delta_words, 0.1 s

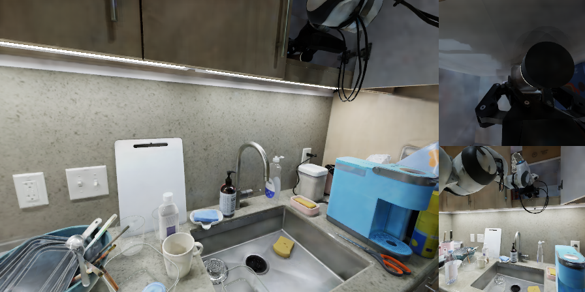R 286 -201 796, -22 53 82, -97 0 -26, 63. Camera 488, 1 21 98, 100 -4 0

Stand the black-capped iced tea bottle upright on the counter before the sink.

R right 5 up 20 near 21 tipaway 0 close 40
